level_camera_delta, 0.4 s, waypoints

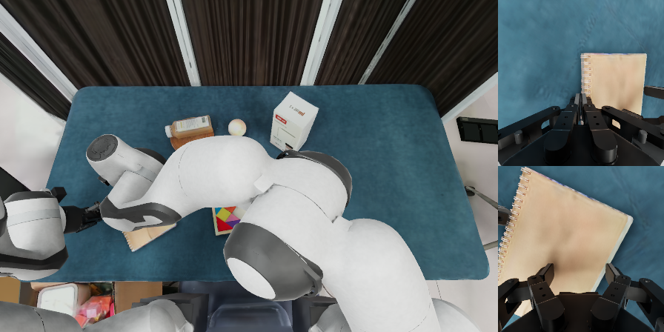R -322 831 246, -4 100 -5, 52 6 85, 70. L -442 832 193, 39 87 31, 72 -50 48, 2. Camera 856, 0 92 40, 100 0 0

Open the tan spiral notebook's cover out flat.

R493480485508518515499 L509525501493501502498
